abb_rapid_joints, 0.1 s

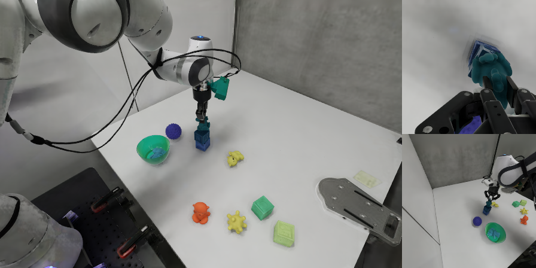R joints -2 40 12 -101 -13 140 -105, 655 109 182, 2 0 -100, -84 -55 -1, 23. Camera 169 -393 737, 50 54 -68, 72 -70 -2
MoveAbsJ [-2.0,39.7,12.4,-101.1,-12.5,140.3,-105.5], vmax, fine, tool0;
g_MoveTo 22.6;

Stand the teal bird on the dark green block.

MoveAbsJ [-8.0,32.5,12.3,-107.7,-9.9,138.6,-110.3], vmax, fine, tool0;
g_MoveTo 0.3;
